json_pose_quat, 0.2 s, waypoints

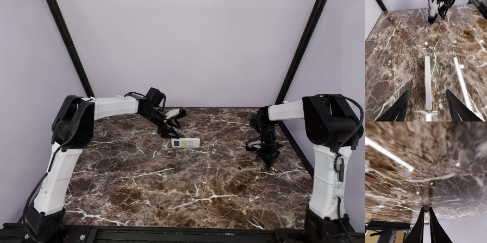R 298 -380 15, -27 -23 -93, 64 -76 0, 9. L 412 27 102, 0 -74 -67, -100 2 -2, 67. Camera -176 -18 657, 77 3 -64, 3 -100 -1
{"right": {"position": [0.298, -0.380, 0.015], "rotation": [0.063, 0.924, 0.337, -0.172], "gripper": 0.009}, "left": {"position": [0.412, 0.027, 0.102], "rotation": [0.281, 0.639, -0.655, 0.291], "gripper": 0.067}}

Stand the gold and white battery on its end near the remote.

{"right": {"position": [0.299, -0.377, 0.028], "rotation": [0.063, 0.924, 0.338, -0.169], "gripper": 0.000}, "left": {"gripper": 0.068}}
